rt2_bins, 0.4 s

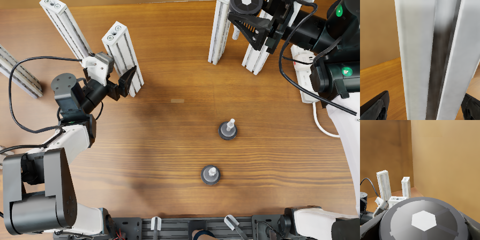R 394 -78 452, 47 88 0, 88 -47 -2, 57. L 433 192 179, 81 -55 -19, -56 -83 1, 73. Camera 28 32 911, 31 1 -95, -2 -100 -2

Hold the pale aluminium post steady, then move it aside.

0 128 128 128 128 128 128 137 128 128 128 128 127 127 166
